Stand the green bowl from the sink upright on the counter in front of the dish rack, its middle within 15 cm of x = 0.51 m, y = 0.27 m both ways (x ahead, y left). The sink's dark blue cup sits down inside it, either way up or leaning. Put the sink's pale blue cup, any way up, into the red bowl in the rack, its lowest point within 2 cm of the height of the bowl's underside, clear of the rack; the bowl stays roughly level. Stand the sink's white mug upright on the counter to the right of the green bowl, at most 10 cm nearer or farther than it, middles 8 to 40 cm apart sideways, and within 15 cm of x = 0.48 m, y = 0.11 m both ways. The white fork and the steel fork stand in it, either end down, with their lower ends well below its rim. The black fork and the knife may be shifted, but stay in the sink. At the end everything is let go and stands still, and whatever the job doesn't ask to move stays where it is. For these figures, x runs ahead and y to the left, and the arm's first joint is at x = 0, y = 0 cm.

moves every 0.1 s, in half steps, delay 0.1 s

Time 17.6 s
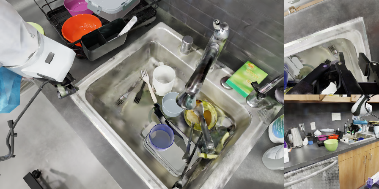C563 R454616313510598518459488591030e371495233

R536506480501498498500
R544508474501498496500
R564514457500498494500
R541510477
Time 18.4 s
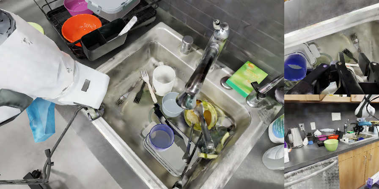C563 R473620300515597517456491590030e379496236

R537508482501498498500
R546508475499498496500
R564516457499500496500
R541512477
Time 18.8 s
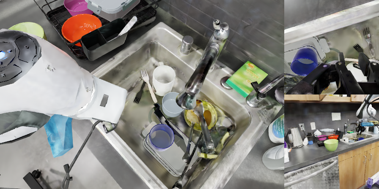C563 R482622294518597517456492589030e384497238

R535508482501498496500
R546508475
R564516457499498496500
R543514476
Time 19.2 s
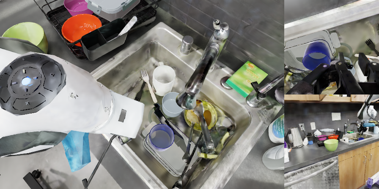C563 R492625288520596517455494589030e389499240

R538510485501498496500
R545512477502498494500
R565520462502498494500
R541514477
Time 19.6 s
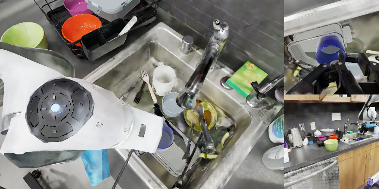C563 R501628282523596517453496588030e395501242

R538512487501498496500
R539514483
R548524473499500496500
R542520482
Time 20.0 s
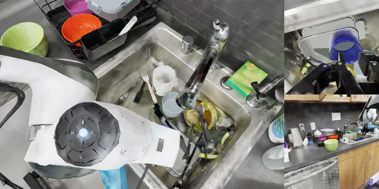C563 R510632277526595517452497588030e402504244

R522506497501498496500
R516506497
R516512495
R518514497501500498500
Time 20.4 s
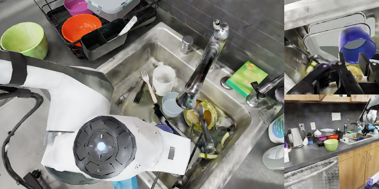C563 R515634275527595517451498587030e406507245

R515510499
R511508499
R511508497501500498500
R513508498
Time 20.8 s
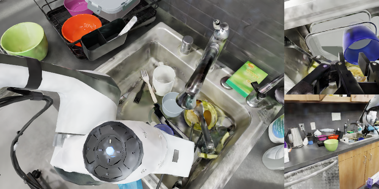C563 R517637274528595517451499587030e409509245

R511508499501498496500
R508502501
hold
hold
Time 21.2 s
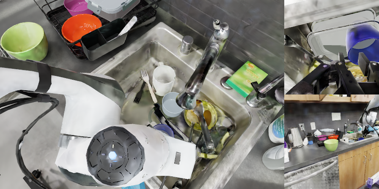C563 R519638273530594517451500587030e411510245

hold
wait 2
R505522506
R512544510
R519560512
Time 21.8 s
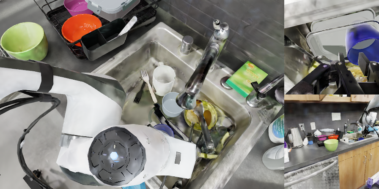C563 R519640274529594518451499587030e412511246

R522556509
R513526506500500500470
R506504502500500500470
R500494500500500500473
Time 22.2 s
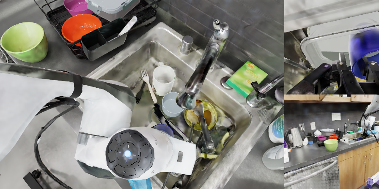C563 R522650276529594517451499587022e419517248

R498498499500500500483
R497500497500502500493
R498500499500500500494
R498500499500500500494
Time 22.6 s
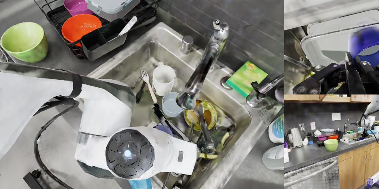C563 R522649276529594518451499587006e418517248

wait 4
R500468500
R500436500
R498416499
R498426499
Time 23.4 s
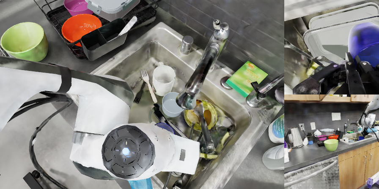C563 R522641276530594518451499587006e415514247

R501468498
R502494501
R502506501
R506500500
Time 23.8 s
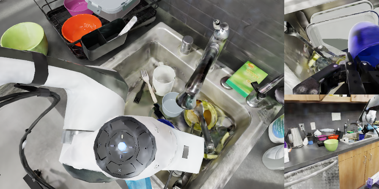C563 R521634276529594518451499587006e410510246

R506498502
hold
hold
hold
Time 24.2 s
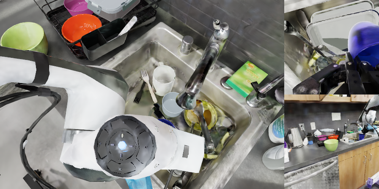C563 R522634276529594518451499587006e410510246

hold
hold
hold
R484474510502494501494
R471450520503488503494
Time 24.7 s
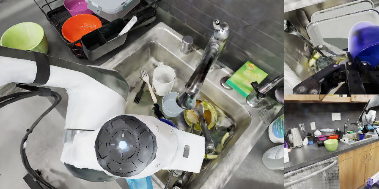C563 R522634276529594518450499587006e409509246

R440430537505484504494
R425432545503482503494
R425454545504486501494
R438468537504490501494
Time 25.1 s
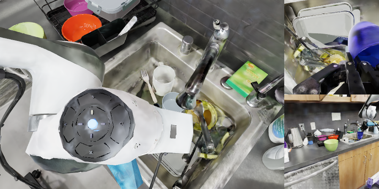C563 R511621284525594523441496581006e399503242

R445474529504490501494
R466482521502492501494
R461480523502494501494
R454482527502492501494
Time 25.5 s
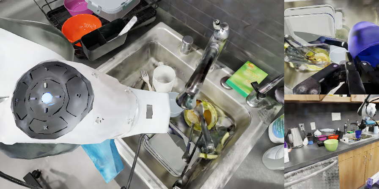C563 R502616290523594526436494577006e391499240

R437474539504490501494
R459478523502494501494
R463484518502494501494
R454486525502492501494
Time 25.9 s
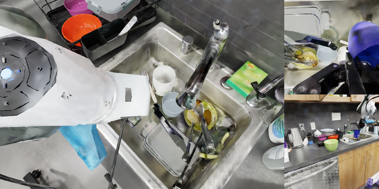C563 R492612296521593529432493573006e384497237

R435476540504490501494
R457480522502494501494
R463486518502494501494
R456486526501492503494
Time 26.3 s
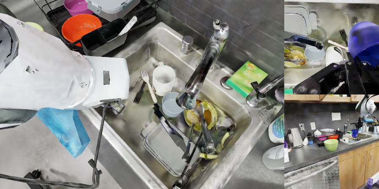C563 R483608302519593531428491569006e378496235

R435476538504490501494
R459480523
R461488517502496501494
R454488527501492503494
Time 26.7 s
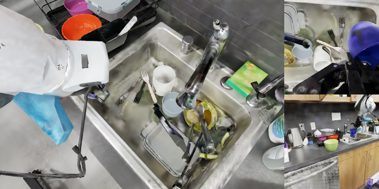C563 R474605308517593533425490565006e372495232

R435478540504490501494
R460482521
R463488518502494501494
R455488528502492501494
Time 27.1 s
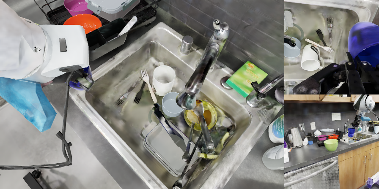C563 R465602313514592536422489561006e367495230

R436478543502490501495
R460484521
R465488518501496503494
R458488526502492501494
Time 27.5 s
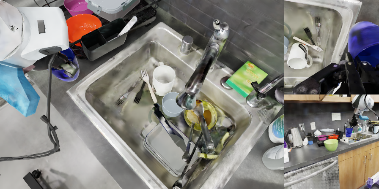C563 R455599320512592537419488557006e363495228

R437478545504490501495
R460484525
R468490521502494501494
R461488532502492501495
